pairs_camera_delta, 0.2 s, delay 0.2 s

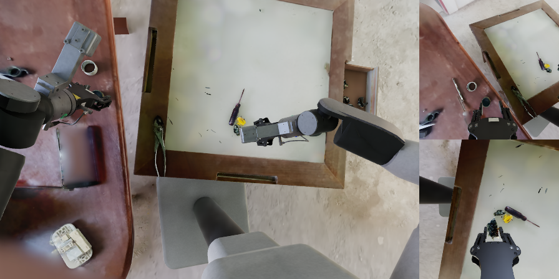R 152 -18 828, -41 10 91, -14 -99 4, 35. L -283 -115 617, 3 -28 96, 86 49 12, 48. Camera 849, 17 -5 -98

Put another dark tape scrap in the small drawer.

R: position x=+58 y=-17 z=-39 rotation rx=-1.5 ry=+1.9 rz=+10.7 grip=-5 | L: position x=+42 y=+2 z=-42 rotation rx=+4.9 ry=+2.6 rz=+1.0 grip=+1
